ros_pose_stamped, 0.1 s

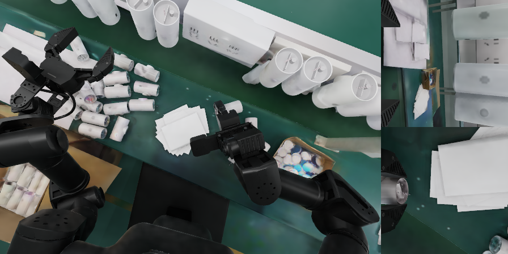R 387 -47 77, 37 15 -92, 78 48 40, 44. L 485 342 264, 94 -25 -25, -26 -97 -2, 108. Camera 264 29 764, 7 2 -100, 23 -97 0
right_pose: {position: {x: 0.3874, y: -0.0474, z: 0.0774}, orientation: {x: 0.481, y: 0.852, z: 0.161, w: 0.128}}
right_gripper: {position: 0.0436}
left_pose: {position: {x: 0.4850, y: 0.3425, z: 0.2639}, orientation: {x: 0.783, y: -0.109, z: 0.608, w: 0.072}}
left_gripper: {position: 0.1078}

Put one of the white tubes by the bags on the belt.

right_pose: {position: {x: 0.3934, y: -0.0469, z: 0.0843}, orientation: {x: 0.482, y: 0.850, z: 0.165, w: 0.134}}
right_gripper: {position: 0.0000}
